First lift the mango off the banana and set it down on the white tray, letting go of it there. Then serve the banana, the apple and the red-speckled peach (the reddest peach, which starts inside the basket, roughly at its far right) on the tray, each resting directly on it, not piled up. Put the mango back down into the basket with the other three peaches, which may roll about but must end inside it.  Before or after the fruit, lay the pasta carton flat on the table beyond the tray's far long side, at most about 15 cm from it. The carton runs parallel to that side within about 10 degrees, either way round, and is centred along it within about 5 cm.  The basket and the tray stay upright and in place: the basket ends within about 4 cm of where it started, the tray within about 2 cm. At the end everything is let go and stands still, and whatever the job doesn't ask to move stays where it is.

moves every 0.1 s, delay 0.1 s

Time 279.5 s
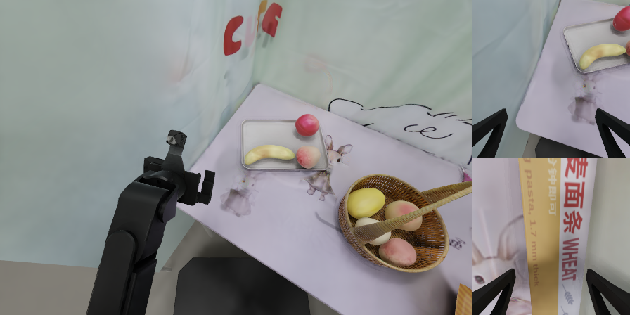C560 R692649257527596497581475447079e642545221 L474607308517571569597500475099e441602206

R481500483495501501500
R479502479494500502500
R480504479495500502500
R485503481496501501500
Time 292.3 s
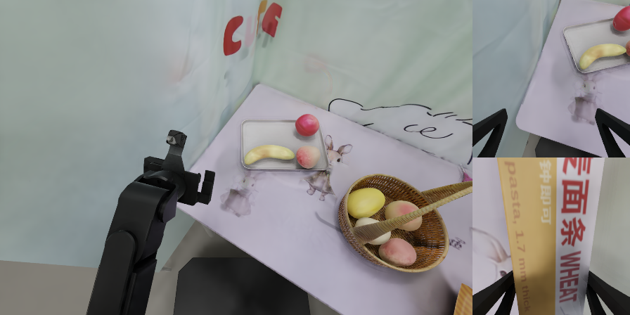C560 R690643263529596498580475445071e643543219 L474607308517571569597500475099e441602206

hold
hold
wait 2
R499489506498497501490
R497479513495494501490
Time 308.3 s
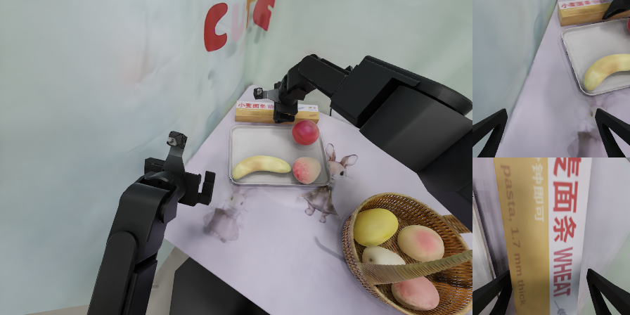C560 R538641377488595527507473596080e573558306 L475613307518571568597500474099e441607205

R499505496
R499504497
R498500497
R499495498
R499488499
R497481500
R502475500
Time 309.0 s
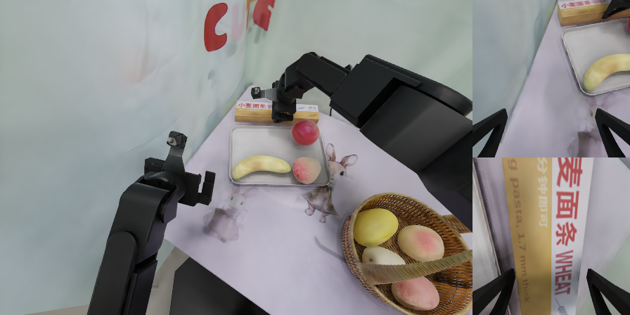C560 R536638377489596527506474596080e575558306 L475613307518571568597500474099e441607205

R505471499
R502466495
R499465489
R498467486501499503500
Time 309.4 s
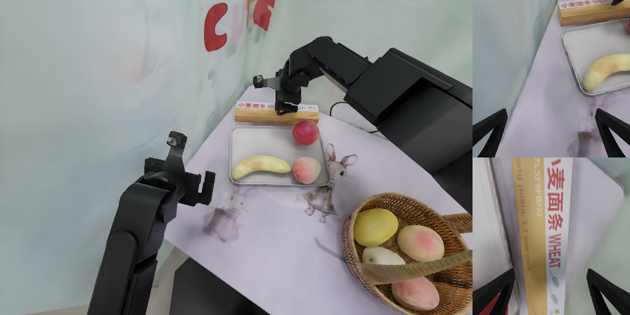C560 R537627375490596526507475596080e582558304 L475613307518571568597500474099e441607205

R499468484501499503500
R500473486
R500477488
R501487493
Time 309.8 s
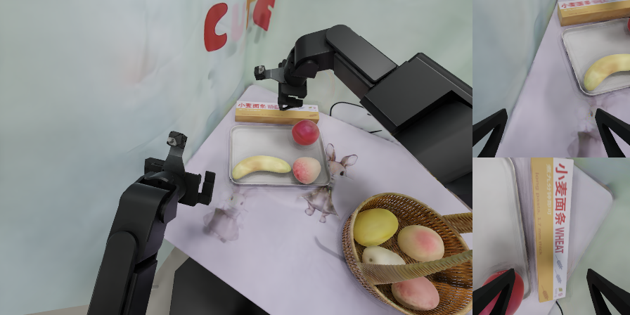C560 R536615369489596526507475596080e589561299 L475613307518571568597500474099e441607205

R501495497
R504500499
R504501499
R505500499
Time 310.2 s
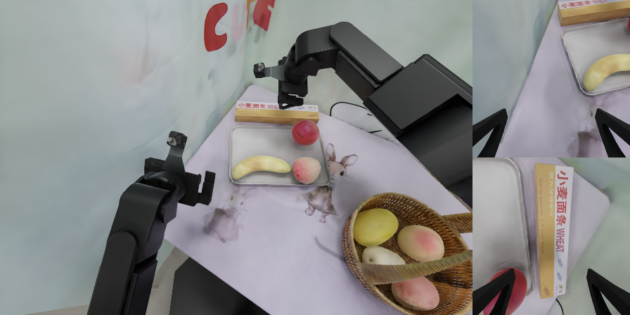C560 R536614368488596527506474596080e590562299 L475613307518571568597500474099e441607205

R505500499
R504501499
R502501500
hold
hold
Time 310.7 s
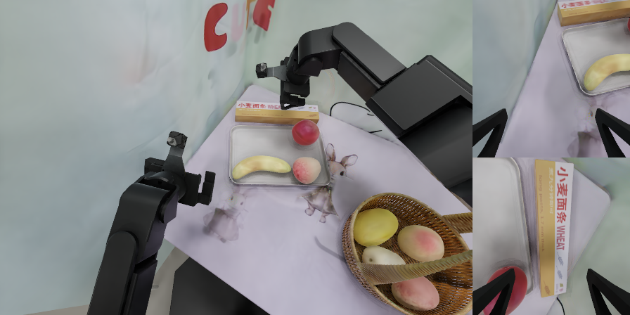C560 R537614368488596527507474596080e591562298 L475613307518571568597500474099e441607205

hold
hold
hold
hold
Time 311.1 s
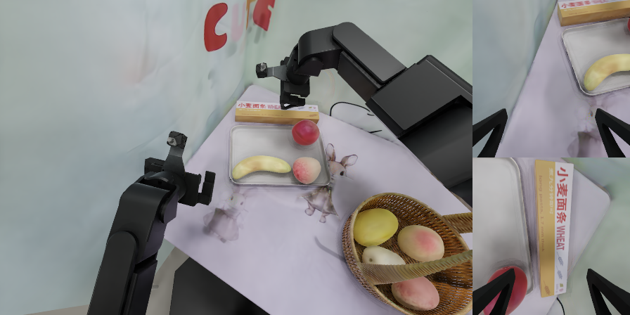C560 R537614368488596527507474596080e591562298 L475613307518571568597500474099e441607205

hold
hold
hold
hold
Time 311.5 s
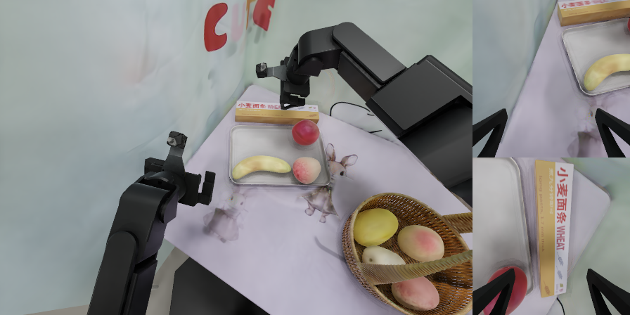C560 R537614368488596527507474596080e591562298 L475613307518571568597500474099e441607205

hold
hold
hold
hold
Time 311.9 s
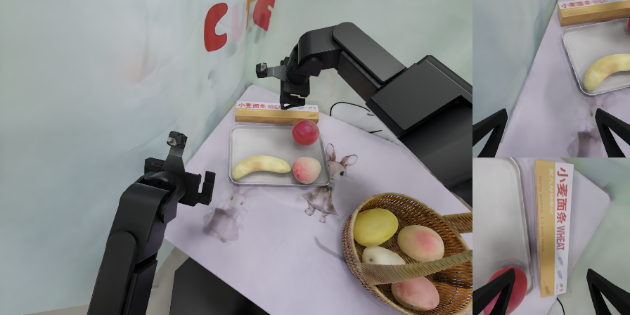C560 R537614368488596527507474596080e591562298 L475613307518571568597500474099e441607205

done
